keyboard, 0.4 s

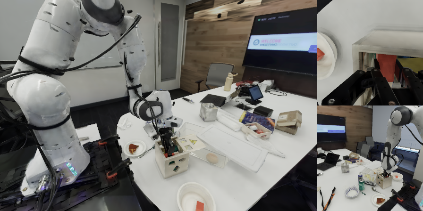R 51 533 489, 11 96 -24, -35 27 90, 29. Camera 649, 0 44 90, 100 0 0

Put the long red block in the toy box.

> x29
